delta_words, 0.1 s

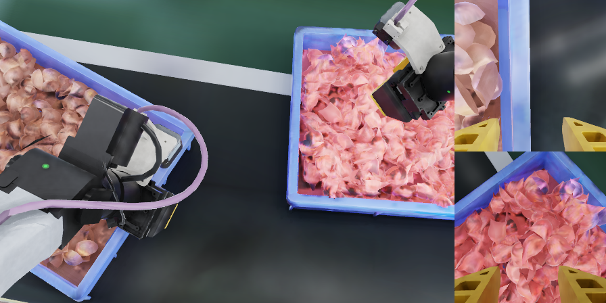R 217 656 366, -42 82 37, 68 1 74, 39. L -109 721 226, 24 94 25, 85 -9 -51, 42. Camera 800, 0 93 38, 100 0 0

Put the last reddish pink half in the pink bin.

R right 0 tipaway 0 close 1 L left 15 up 46 away 5 tipaway 2 ccw 2 tipleft 5 open 1
